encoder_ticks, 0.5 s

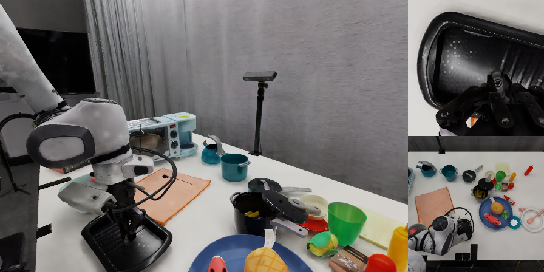R joints 27 12 -28 -149 14 160 -38, 438 -28 24, 0 -1 -100, -41 91 -1, 20. Camera 352 -493 408, 57 77 -29, 79 -61 -5
2360,2189,1730,355,2212,3869,1620,20

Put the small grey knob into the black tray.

2365,2172,1727,348,2202,3858,1630,42
